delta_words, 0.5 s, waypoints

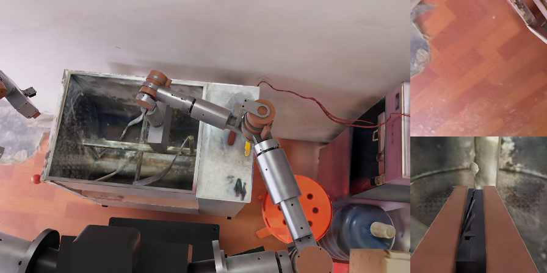R -131 1274 373, 12 99 -7, 10 6 99, 0. L -604 1235 472, 0 100 0, 68 0 -73, 72. Camera 1265, 0 96 28, 100 0 0

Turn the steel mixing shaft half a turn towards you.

R right 33 up 19 away 49 tipaway 4 tipright 1
